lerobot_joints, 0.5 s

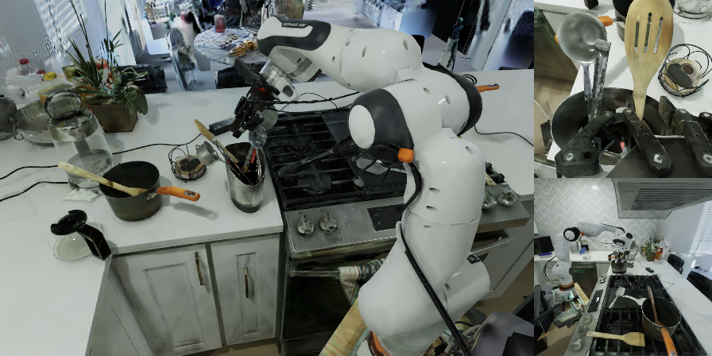R joints -29 11 1 -97 43 103 79, 621 -141 217, 28 61 -74, 88 -48 -6, 36. Camera 0 452 769, 49 -58 -65, -77 -64 0
{"j1.pos": -28.7, "j2.pos": 11.2, "j3.pos": 0.6, "j4.pos": -97.5, "j5.pos": 43.4, "j6.pos": 102.7, "j7.pos": 78.5, "grip.pos": 41}

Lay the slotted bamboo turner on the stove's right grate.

{"j1.pos": -26.9, "j2.pos": 12.0, "j3.pos": 1.1, "j4.pos": -99.4, "j5.pos": 44.2, "j6.pos": 105.9, "j7.pos": 78.1, "grip.pos": 41}
